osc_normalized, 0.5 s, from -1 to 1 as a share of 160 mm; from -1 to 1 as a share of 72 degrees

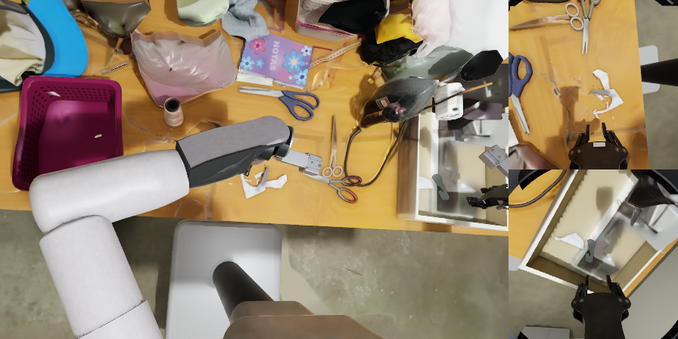R 348 -602 135, 10 -20 -97, 54 -81 22, 42. L 396 69 61, 0 0 -100, -99 15 0, 30. Camera 262 210 862, 14 -21 -97, 6 -97 22

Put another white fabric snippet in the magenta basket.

[0.000, 0.000, 0.000, 0.000, 0.000, 0.000, -0.19, -0.015, 0.017, -0.071, 0.002, 0.003, 0.034, 0.15]
